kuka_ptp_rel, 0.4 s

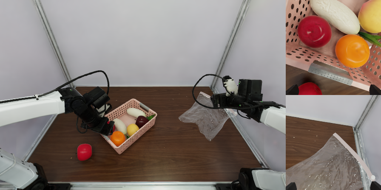R joints 1 62 44 -11 2 -9, 362 -401 207, 87 -2 -49, 6 -99 15, 95. L joints -46 82 65 -57 -3 -24, 218 189 127, 22 -16 -96, -37 -93 7, 94. Camera -173 1 651, 78 0 -63, 0 -100 0

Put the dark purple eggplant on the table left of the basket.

L: PTP_REL {A1 0.86, A2 9.85, A3 11.68, A4 -2.11, A5 3.60, A6 -4.58}
L: GRIP(94.8)
